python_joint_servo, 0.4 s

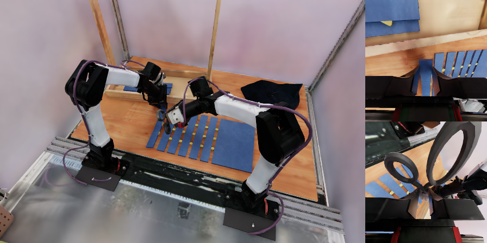R joints 50 91 65 -20 -47 -95, 198 80 165, -26 83 -49, 41 55 73, 26. L joints -15 97 58 -19 8 -22, 356 170 45, 47 -27 -84, 1 -95 31, 35. Camera -325 -133 810, 61 18 -77, 28 -96 0
right.servo_j([0.867, 1.594, 1.126, -0.349, -0.826, -1.658])
right.gripper.move(0.026)
left.servo_j([-0.268, 1.687, 1.011, -0.335, 0.134, -0.388])
left.gripper.move(0.035)

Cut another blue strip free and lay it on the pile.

right.servo_j([0.863, 1.544, 1.062, -0.367, -0.857, -1.654])
right.gripper.move(0.000)
left.servo_j([-0.266, 1.688, 1.012, -0.334, 0.125, -0.382])
left.gripper.move(0.020)
